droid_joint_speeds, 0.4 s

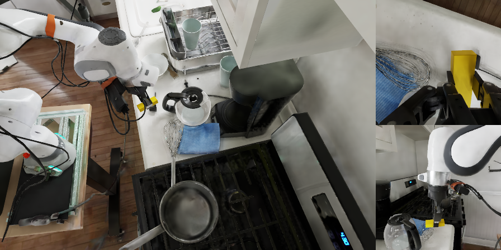R joints -16 -25 30 -148 13 132 -23, 421 96 154, 10 -1 -99, -45 89 -5, 28. Camera 536 -408 958, 4 44 -90, 99 -10 0

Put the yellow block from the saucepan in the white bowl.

[0.01, 0.13, 0.27, 0.07, -0.05, 0.09, 0.32, 1.00]
